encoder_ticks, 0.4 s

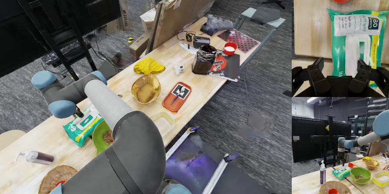R joints -196 -66 90 -113 -90 80, 640 -45 87, -1 0 -100, -100 10 1, 66. Camera 146 2 771, 29 -42 -86, -83 -56 0
-181,1292,3069,765,1022,2954,66

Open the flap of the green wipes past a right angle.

-175,1335,3008,780,1022,2959,66
